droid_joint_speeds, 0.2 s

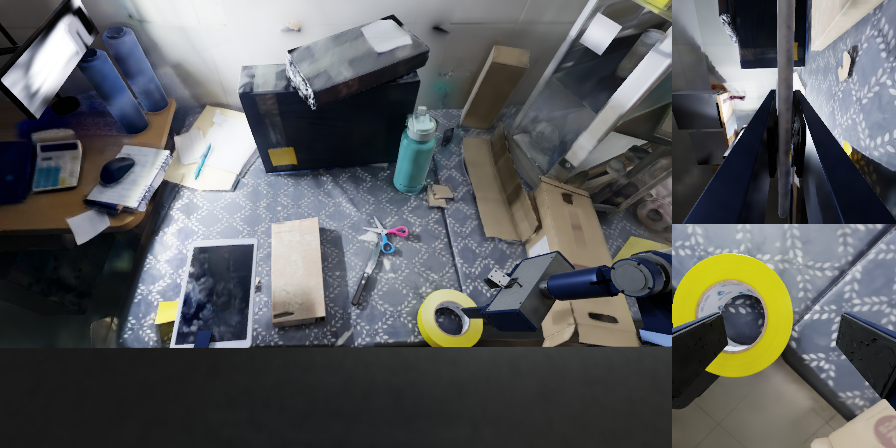R joints -107 65 104 -133 44 102 -33, 356 -314 103, 24 24 -94, 71 -70 0, 85. L joints -44 -68 146 -87 134 79 -41, 266 257 124, 100 -6 -3, -3 1 -100, 7. Torso joints 571. Base. Head 0 57. Camera 120 2 776, 54 0 -84, 0 -100 0

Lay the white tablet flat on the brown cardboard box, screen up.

[0.00, 0.00, 0.00, 0.00, 0.00, 0.00, 0.00, 0.00, -0.13, -0.30, 0.08, -0.03, -0.12, -0.31, 0.27, 1.00, 0.000, 0.000, 0.000, 0.00, 0.00, 0.00]
